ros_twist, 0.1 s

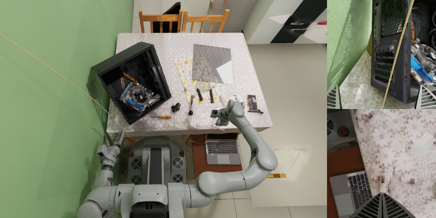R 446 -470 51, 0 0 -100, 97 -23 0, 0. L 356 267 181, 94 2 -35, 14 -94 30, 119. Camera 60 -46 1242, 40 -1 -92, -2 -100 1

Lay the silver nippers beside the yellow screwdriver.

right_twist: {linear: {x: -0.001, y: 0.009, z: -0.030}, angular: {x: 0.03, y: 0.01, z: 0.00}}
right_gripper: {position: 0.032}
left_twist: {linear: {x: 0.000, y: 0.000, z: 0.000}, angular: {x: 0.00, y: 0.00, z: 0.00}}
left_gripper: {position: 0.119}
